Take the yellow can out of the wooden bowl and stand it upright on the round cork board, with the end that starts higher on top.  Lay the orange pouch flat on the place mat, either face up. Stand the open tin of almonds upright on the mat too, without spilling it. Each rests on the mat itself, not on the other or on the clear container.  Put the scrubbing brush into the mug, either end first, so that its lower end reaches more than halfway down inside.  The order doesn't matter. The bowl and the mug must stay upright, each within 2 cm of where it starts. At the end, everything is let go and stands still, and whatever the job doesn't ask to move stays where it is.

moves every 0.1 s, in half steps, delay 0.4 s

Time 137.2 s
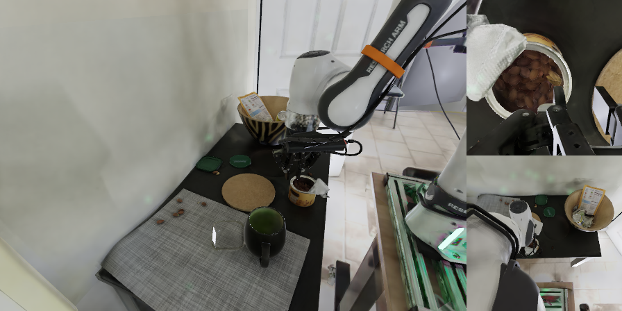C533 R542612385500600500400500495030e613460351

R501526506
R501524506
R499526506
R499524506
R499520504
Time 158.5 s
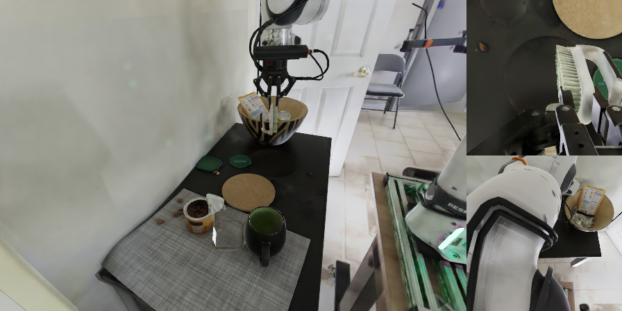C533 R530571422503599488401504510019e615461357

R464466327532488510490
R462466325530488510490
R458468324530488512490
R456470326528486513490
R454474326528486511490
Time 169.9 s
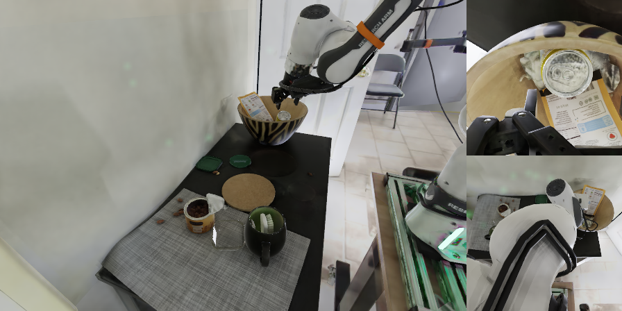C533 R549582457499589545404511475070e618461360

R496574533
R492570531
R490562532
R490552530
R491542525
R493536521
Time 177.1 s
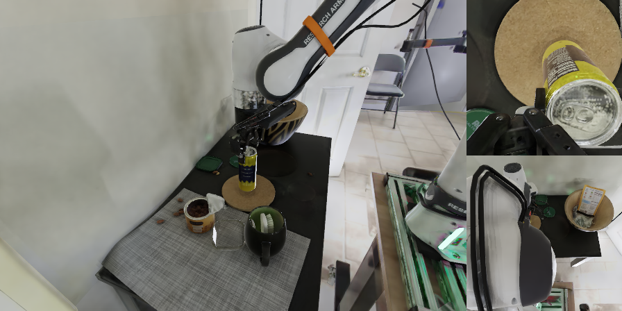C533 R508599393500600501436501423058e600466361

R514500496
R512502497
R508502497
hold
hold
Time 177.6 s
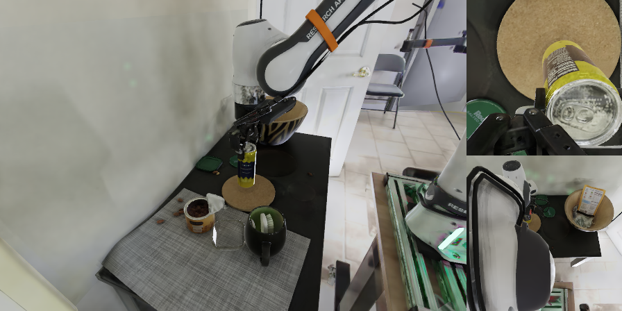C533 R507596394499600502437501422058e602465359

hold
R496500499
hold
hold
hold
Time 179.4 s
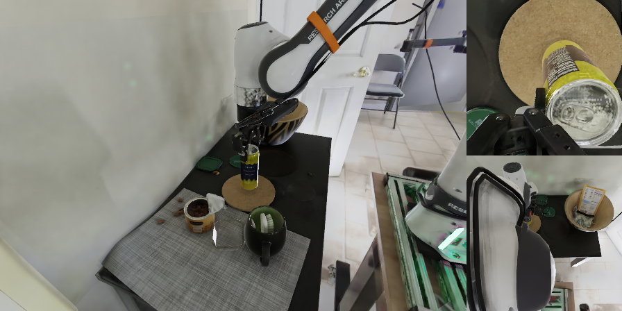C533 R509597393501600501437501422058e602465360

R487518508
R487514508
R487512508
R487512510502500502522
R489512507502500502522
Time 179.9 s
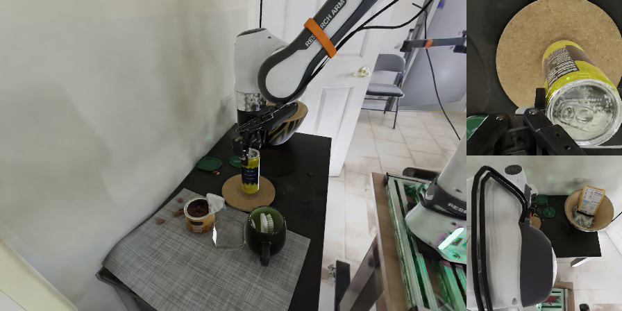C533 R510600392502600500437501422058e600466361

R493510507502500500522
R497508506502500500515
R502510502502500498506
R504508499
R504506498
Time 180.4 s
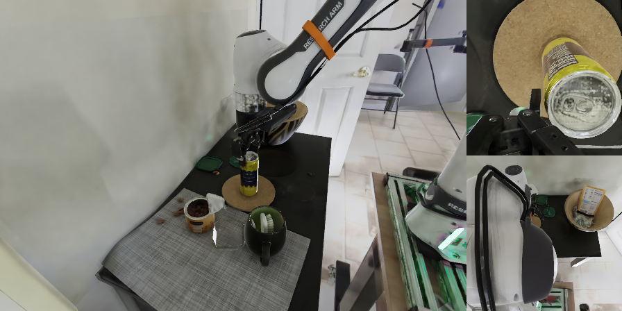C533 R508601392500600500437500422069e600466362

R501502496
hold
hold
hold
hold
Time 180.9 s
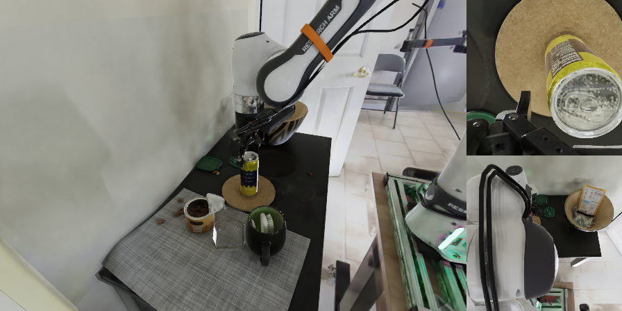C533 R508602393501600501437501422080e599467362

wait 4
R502472500
R502448500
R504404514500494500500
R509368525500488498500
R517370572500466498500
R524388614500446500500
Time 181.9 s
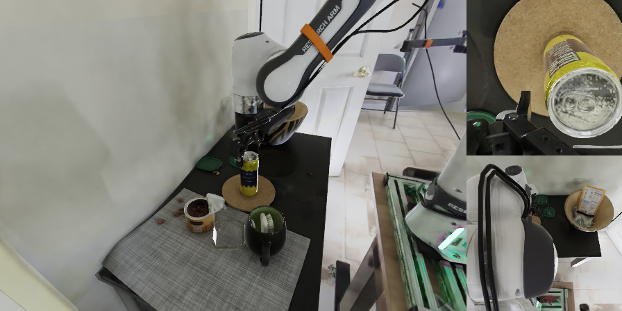C533 R508601393501600501437501422080e599466362

R529422652500430500500
R529448670498424498500
R524468674498420496500
R516478675498418496500
R508488676500416498500
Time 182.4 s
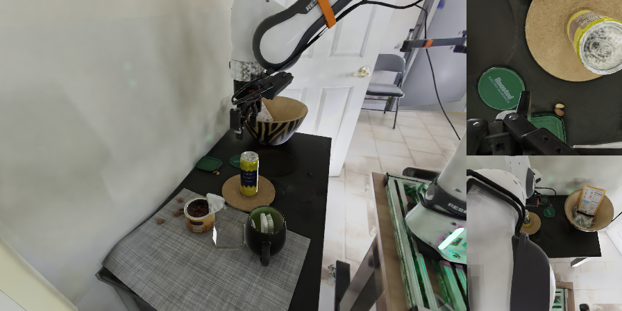C533 R508582406499600506451505413080e606463358

R504496679500416498500
R505504683500418498500
R505510687500420498500
R504518689500422498500
R502524689500422498500
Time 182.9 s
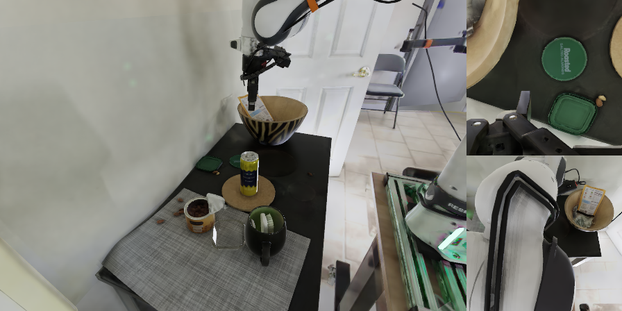C533 R514574439497599510497510400080e605466367

R500532692500424498500
R498538694500424500500
R497540682500430500500
R495540670498436502500
R490532632498450502500
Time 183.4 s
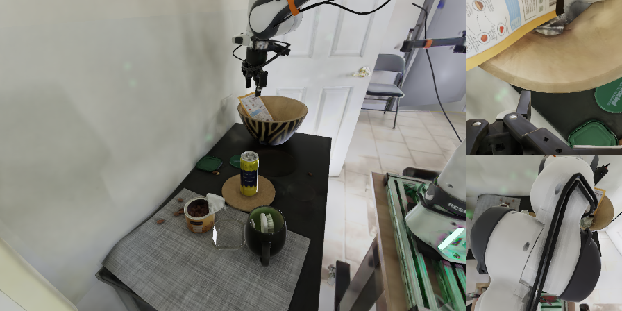C533 R518574473493599511543513411080e601475383

R487524602497462504500
R486514564497474504500
R486506536495484505500
R490502517495490505500
R493498509495492505500
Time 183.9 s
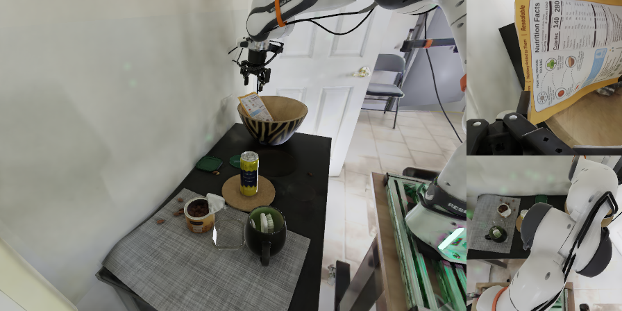C533 R521580503492599511573514433080e597492401

R497500504495494505500
R498500502495494505500
R500502502497496504500
hold
hold
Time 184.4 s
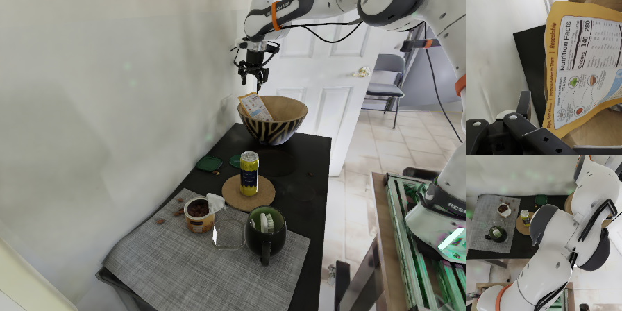C533 R519581509491599511578514438080e595500406

hold
R498500496
R498500496
hold
hold
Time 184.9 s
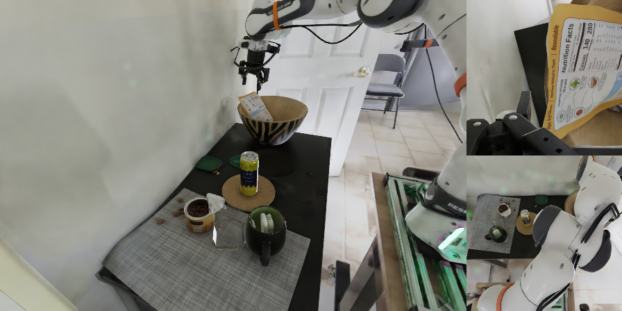C533 R519582509489599509579514440080e596501407

hold
R502522498
R502544500
R502566500500502500500
R502578502
R504576503
R505570505
R512552500
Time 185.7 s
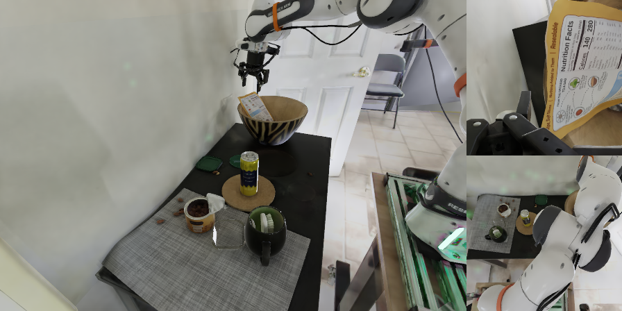C533 R519584509489599508579514440080e595502408

R518536496
R529508488
R538486481
R545464472501502496500
R550450465
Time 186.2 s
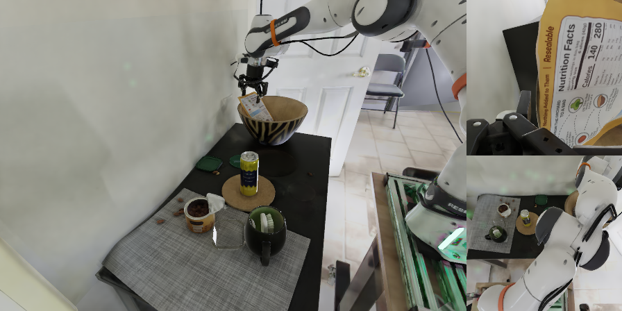C533 R519597508488599507579514440080e595506409

R551444459497502494500
R553444455495502493500
R552446451493502491485
R552448451493500491485
R552448449491500489472
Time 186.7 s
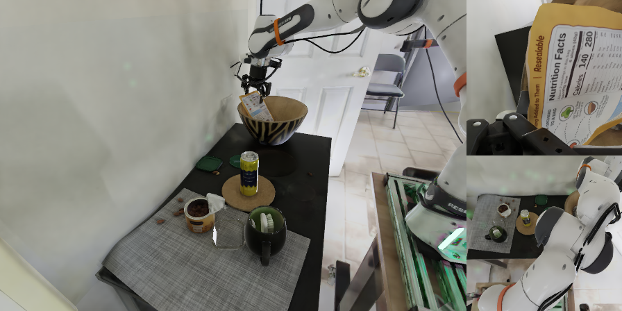C533 R523595507489599508578514440080e597501408

R554452449491500489482
R552456451490502487460
R553460453490502487468
R545466458493500491460
R540470467495502493468
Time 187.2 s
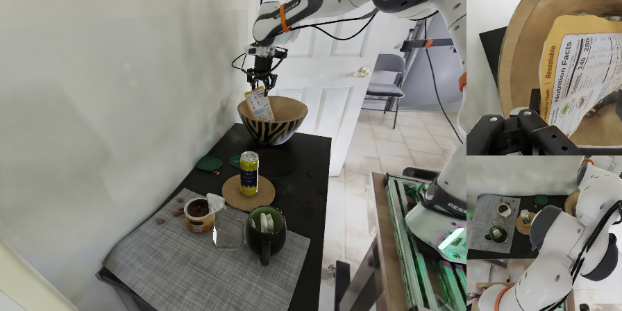C533 R529586502493600505579509439060e600493404

R531480474497500494474
R526488479498500496484
R518492484498500498491
R517494488500500498492
R515492488500500498493
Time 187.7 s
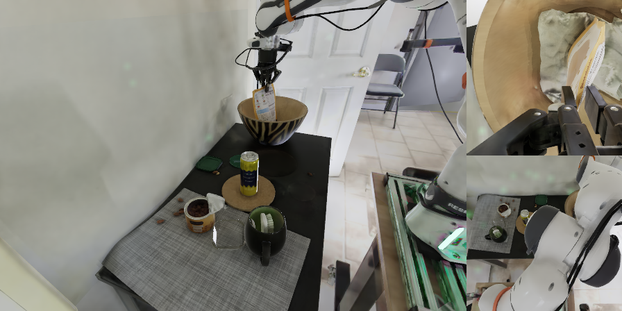C533 R534580497498600501579502439013e602489401

R515492488500500500493
R513490490
R509492493
R503494496
hold
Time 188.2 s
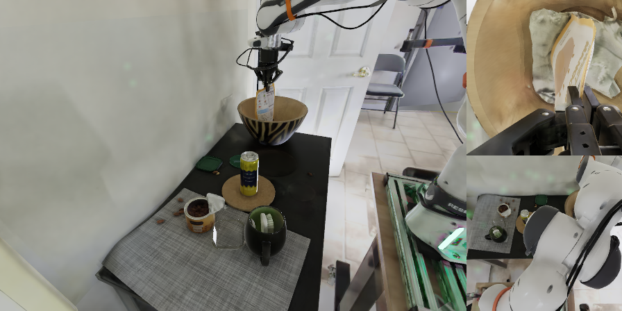C533 R536579496499600500579500439007e603488400

R496502501
R497504504
R497504506
R497502506
R497502506
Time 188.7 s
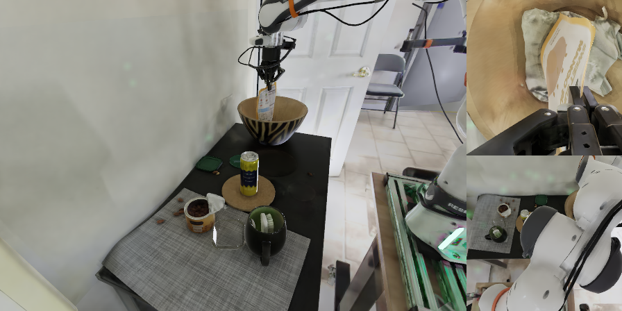C533 R538578494500600499579500439005e604485399

R497502504
R497502504
R499502504
R498502502
R498502502
R498502502
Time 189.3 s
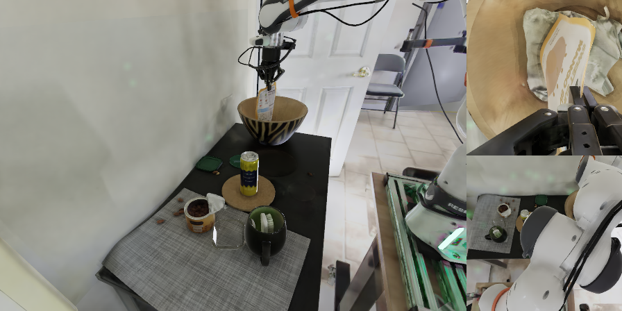C533 R537578495499600500579501439004e604485399

R498502502
R498502502
R498502502
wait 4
R500476498
R503452494
R506420487
R513396476
R520364465
R525344457
R520338433
R513342414500498502496
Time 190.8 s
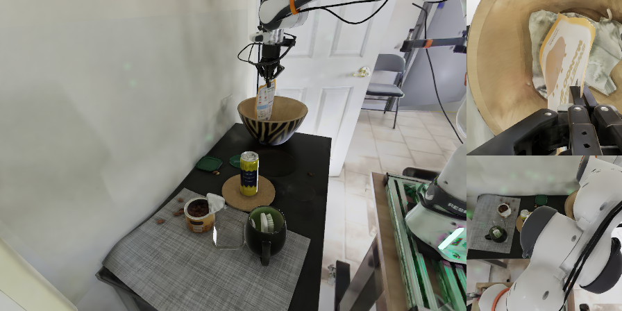C533 R537573496498600501579502439004e604484398

R492390370503496508496
R479434333505494511496
R473480302508492513496
R473504288512492515496
R481514283514494514496
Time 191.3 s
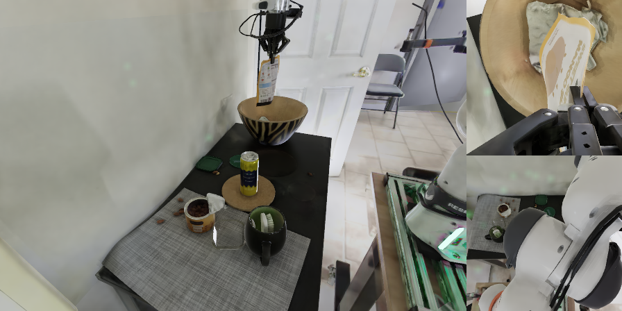C533 R537547490496600502579504439004e607476389

R487516282516494514496
R491516283516494516496
R492516289516496516496
R490516294518496516496
R489516298518496518496
